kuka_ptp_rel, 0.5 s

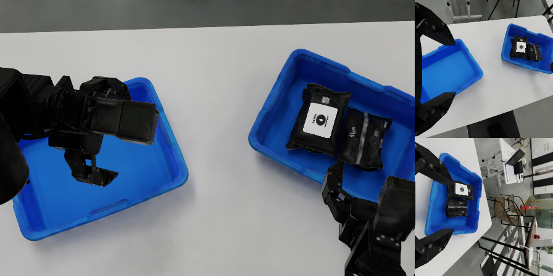R joints 14 -37 32 -116 -46 2 -57, 371 -248 195, 79 -27 -56, -33 -94 0, 97. L joints -62 56 -78 -118 -2 43 -55, 415 151 254, 14 -28 -95, -96 21 -20, 103. Camera 138 27 1024, 34 -1 -94, -3 -100 0

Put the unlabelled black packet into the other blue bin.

END
